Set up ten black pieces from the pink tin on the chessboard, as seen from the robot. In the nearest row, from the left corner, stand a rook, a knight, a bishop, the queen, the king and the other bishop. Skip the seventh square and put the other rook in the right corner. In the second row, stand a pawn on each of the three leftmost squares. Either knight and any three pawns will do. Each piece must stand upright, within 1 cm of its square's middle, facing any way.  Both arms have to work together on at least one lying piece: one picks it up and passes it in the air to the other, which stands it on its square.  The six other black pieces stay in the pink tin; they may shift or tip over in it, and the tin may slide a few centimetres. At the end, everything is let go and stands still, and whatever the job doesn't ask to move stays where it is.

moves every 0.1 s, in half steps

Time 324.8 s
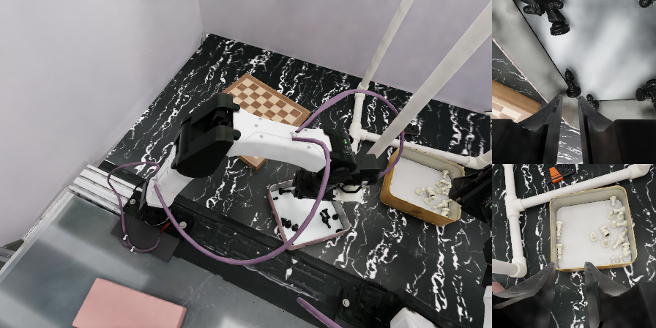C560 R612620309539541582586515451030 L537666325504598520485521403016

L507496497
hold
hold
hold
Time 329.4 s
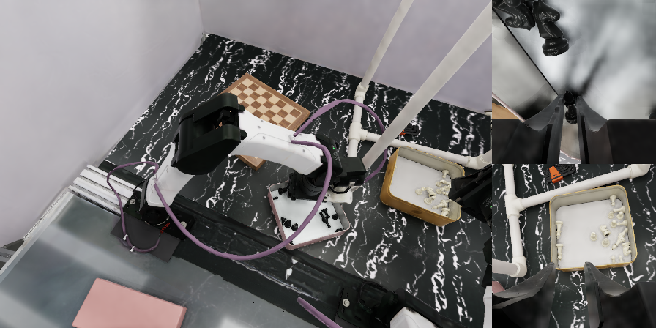C560 R611620308539541582586515451030 L534676327504598519485520403011

L500504500501500502495
L499504498
L499504498
L499504498
L499504498
L499504498
L499504498
L500504500
L499504498
L499504498
L499504498
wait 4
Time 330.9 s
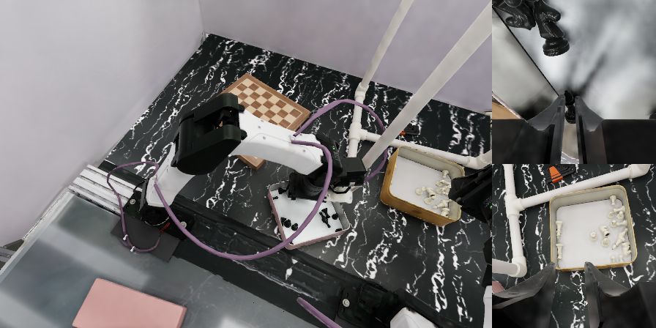C560 R611620308539541582586515451030 L534676327504598520485520403010

L500502500499500503507
L500502500498500501507
L500502500500500500505
hold
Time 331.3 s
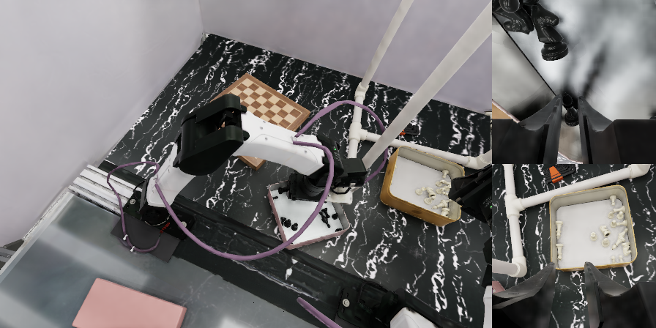C560 R611620308539541582586515451030 L534676327503598520485520403016

hold
hold
L497500499
L496502500498500501500
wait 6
L499500498500500500492
L499500498500500500492
L499500498500500500495
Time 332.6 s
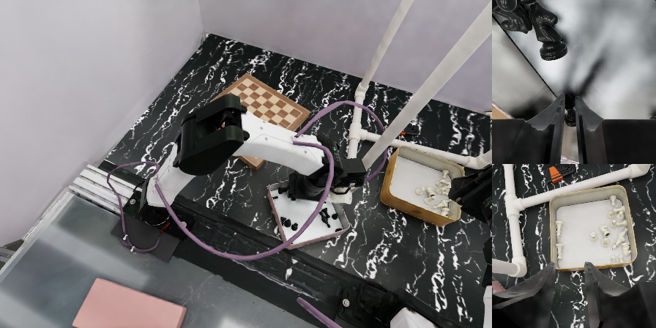C560 R611620308539541582586515451030 L534677327503598520485520403010

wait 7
L499488494
L499474489
L502444477
L503414463
L510376456502498495500
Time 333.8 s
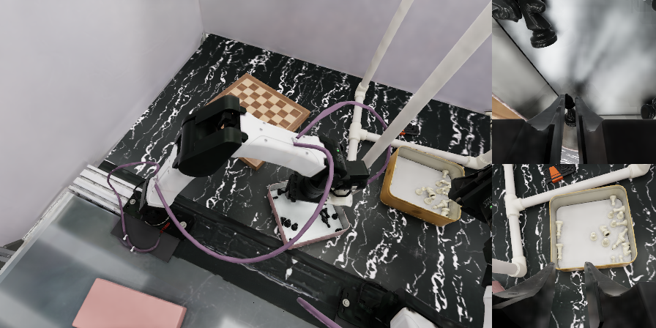C560 R611620308539541582586515451030 L534672324500598520483519403010

L512354455505496487500
L495372485514490478500
L477398517523484469500
L464430545530478464500
